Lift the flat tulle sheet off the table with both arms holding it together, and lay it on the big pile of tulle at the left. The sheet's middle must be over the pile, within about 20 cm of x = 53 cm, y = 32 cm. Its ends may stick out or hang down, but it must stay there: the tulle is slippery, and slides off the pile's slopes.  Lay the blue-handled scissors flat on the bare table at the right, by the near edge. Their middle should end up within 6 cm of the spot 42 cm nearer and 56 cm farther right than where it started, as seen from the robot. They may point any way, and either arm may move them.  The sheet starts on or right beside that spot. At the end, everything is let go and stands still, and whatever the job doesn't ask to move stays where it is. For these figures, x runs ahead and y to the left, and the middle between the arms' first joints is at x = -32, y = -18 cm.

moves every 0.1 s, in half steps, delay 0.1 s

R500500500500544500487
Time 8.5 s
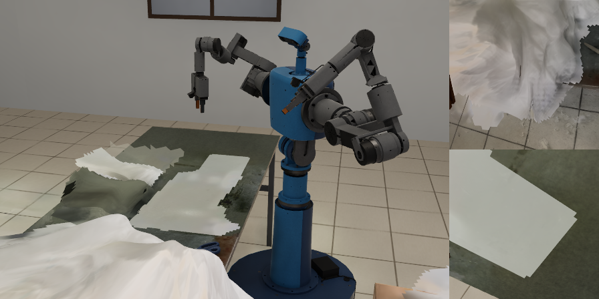C520 R474657814499600500469500595068 L541596593425562475499536593068

R502500499500588500487 L498504501
R503500501500596500500 L498504501
R503500501500596500500
R503500501500594500500
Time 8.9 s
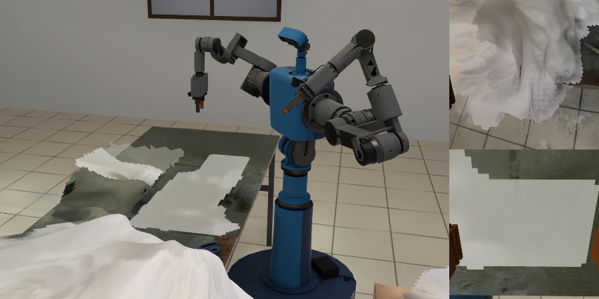C520 R474657814499600500543500590057 L541596593425562475499536593068

R503500501499594498500
R502500499499594498500
R502500499500596500500
R503500501500596500500
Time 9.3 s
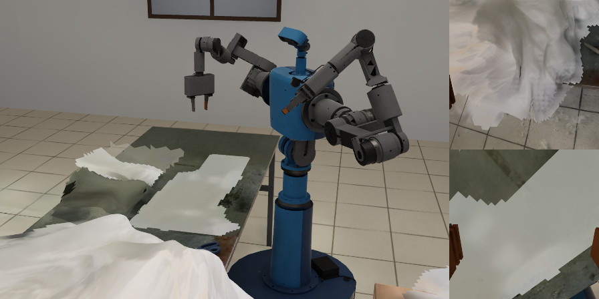C520 R473657814499600500594501533057 L541596593425562475499536593068

R503500501500594500500
R503500501502550499500
R503498501
R502498499
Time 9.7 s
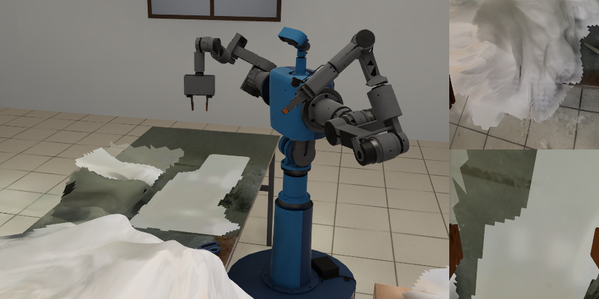C520 R473657814499600500600501492057 L541596593425562475499536593068

R502500499
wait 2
R503504501
R504516505507504495500
R507534508516508492500
R510550511525508491500
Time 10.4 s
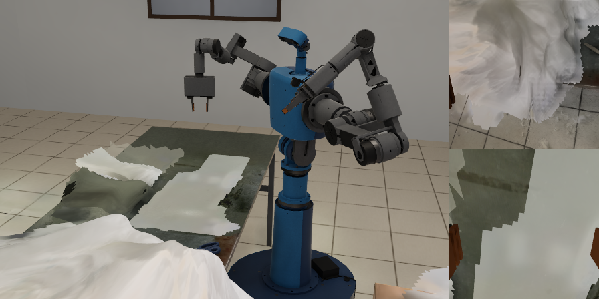C520 R474662815503600509599498488057 L541596593425562475499536593068

R516560516528510490500
R523570517532510489500
R529578515537508489500
R537582515539506491500
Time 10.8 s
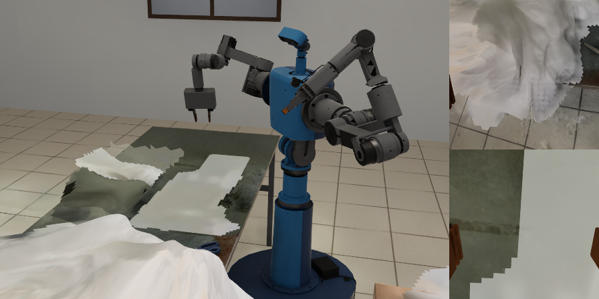C520 R480678819512594533597495478057 L541596593425562475499536593068

R544584512538504493500
R554584509536502494500
R565584505532500495500
R571580498528496496500
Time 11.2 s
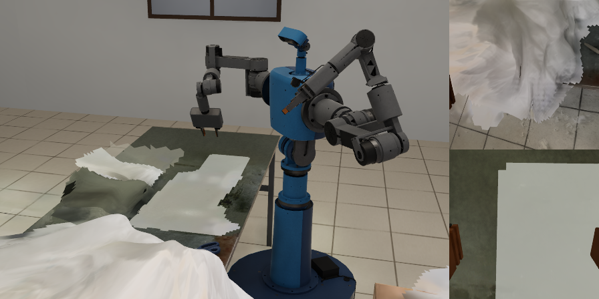C520 R490694821516583554597499474057 L541596593425562475499536593068

R578574494525496498500
R584566492519496500500
R587558489512494498500
R586550485508496499500
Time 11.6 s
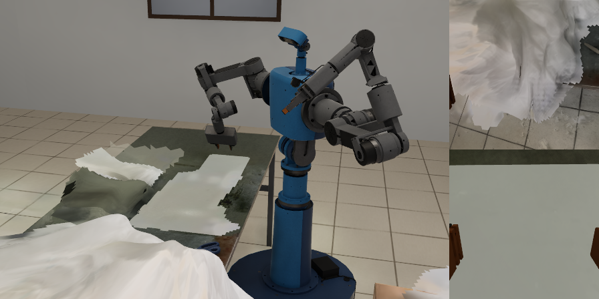C520 R507709819514574566597502476057 L541596593425562475499536593068

R581540484
R576530486504498499500
R562520489
R547514490
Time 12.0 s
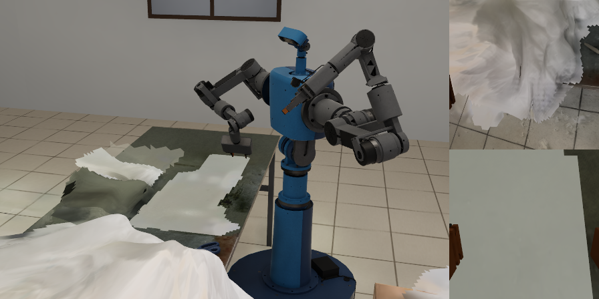C520 R523716816513572568597503477057 L541596593425562475499536593068

R528508495
R510502499
hold
hold
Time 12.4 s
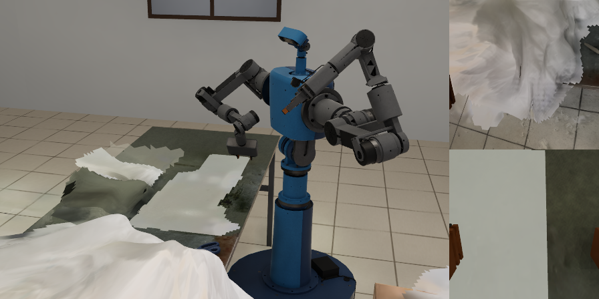C520 R526717816514572568597503477057 L541596593425562475499536593068

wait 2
L496500499
L488500496502496499500
L475502490503492501500
L462506483503490503500
L452508477505488502500
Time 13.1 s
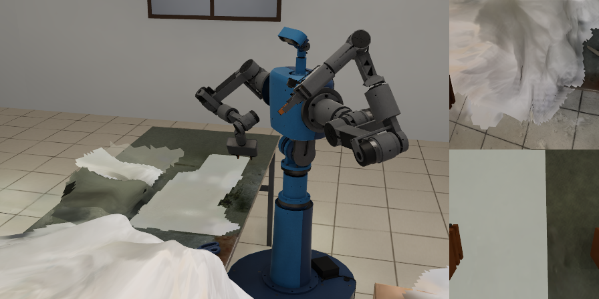C520 R526717816514572568597503477057 L535597590426561472492534594068

L440512472503488501500
L430520469503486501500
L421526468503484503500
L413534469501486504500
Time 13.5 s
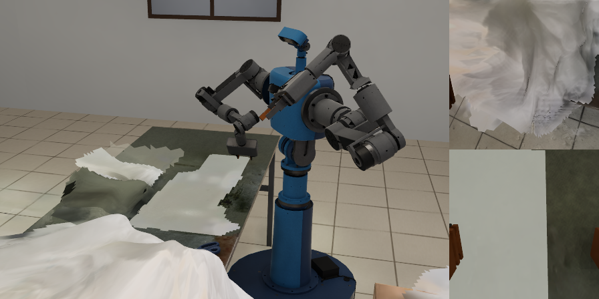C520 R526717816514572568597503477057 L521601584428561466482531593068

L407544471499488503500
L402556475497490503500
L399568483497492503500
L397578491497496503500
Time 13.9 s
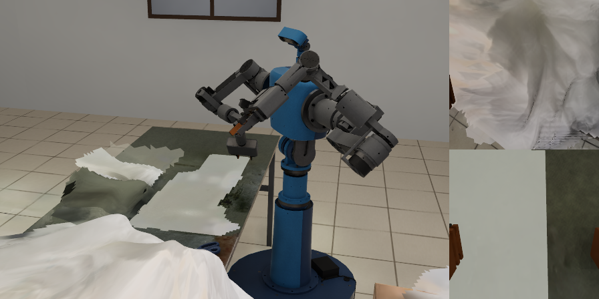C520 R526717816514572568597503477057 L500612578430558459473532591068

L398592506495502504500
L403606519497506503500
L408614534499510503500
L416628551501514502500
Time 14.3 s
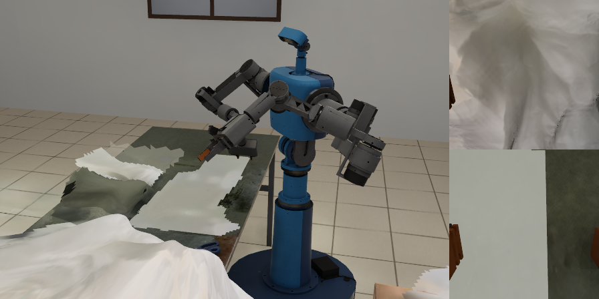C520 R526717816514572568597503477057 L478633582426555460475532591068

L428636567503518501500
L442642582506522500500
L456646598508524499500
L474646609512524498500
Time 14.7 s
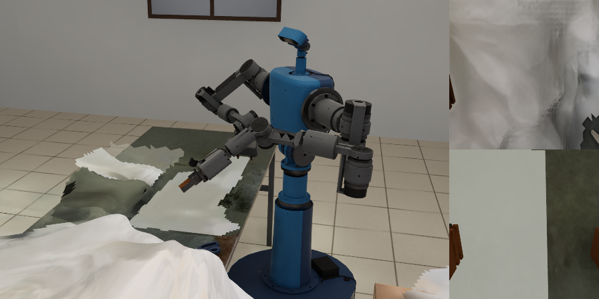C520 R526717816514572568597503477057 L464664599421555474489528595068

L490644618516526497500
L505634623516526497500
L520622624517524494500
L530610621517524494500
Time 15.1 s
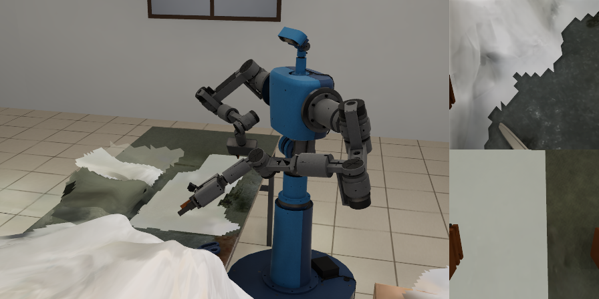C520 R526717816514572568597503477057 L464693625419559497508516598068

L536596615518522496500
L540578603518518496500
L539564588515516495500
L535548570511512496500
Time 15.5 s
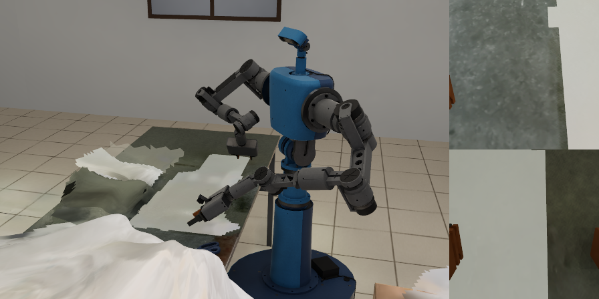C520 R526717816514572568597503477057 L472711647422561516523503597068

L526534550509508497500
L514518529506506498500
L506506511
hold
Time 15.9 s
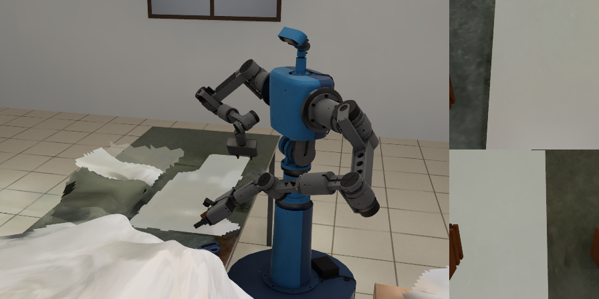C520 R526717816514572568597503477057 L476715654424561522527498596068

hold
hold
hold
R500502500 L500502500500500500487
R499504498 L499504498500500500487
